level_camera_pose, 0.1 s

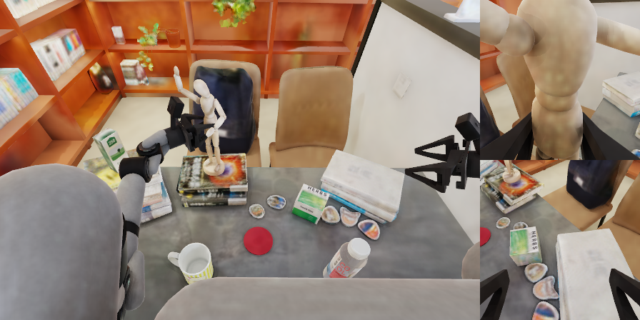R 422 406 390, -67 50 56, 64 0 77, 89. L -85 426 558, 84 0 55, 55 0 -84, 38. Base. Camera 674, 0 72 69, 100 -1 0
R606602347433550556564500577089 L479607390584500555555500416038 B500500500

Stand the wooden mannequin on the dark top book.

L479608390584500555555500416032
